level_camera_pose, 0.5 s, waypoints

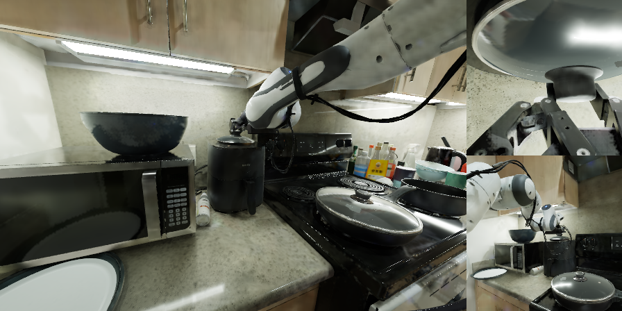R 12 34 720, -45 54 71, -85 -1 -53, 42. Camera 331, 1 21 98, 100 -3 0
R503509430455554571415499447042

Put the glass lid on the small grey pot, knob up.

R518496419459557571414500450002
